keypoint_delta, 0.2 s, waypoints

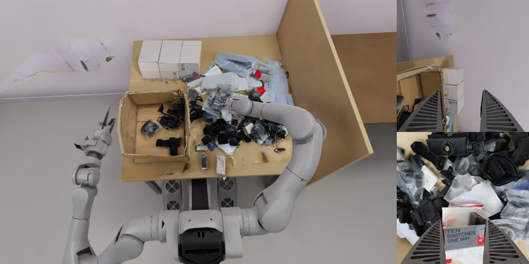R 203 1180 685, 13 87 48, -96 0 26, 84. L -434 976 541, 3 29 96, 4 -96 29, 79. Camera 1330, -2 91 41, 100 2 0

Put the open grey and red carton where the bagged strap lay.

R505471481498500498508500500 L500500500500495501499504499
